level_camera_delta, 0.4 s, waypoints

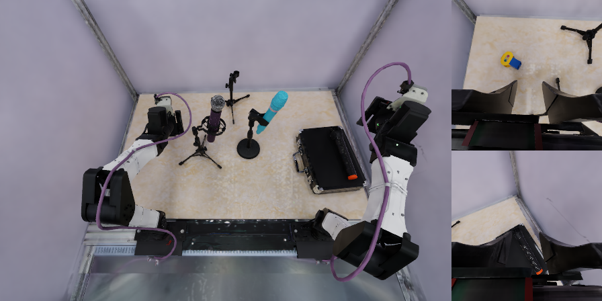R 491 564 433, 41 33 85, 89 4 -45, 64. L -259 721 532, -2 54 84, 100 -3 4, 62. Camera 862, -3 87 49, 100 4 0

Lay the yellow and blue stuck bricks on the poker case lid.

R518501505494502498501 L470527514496451500501
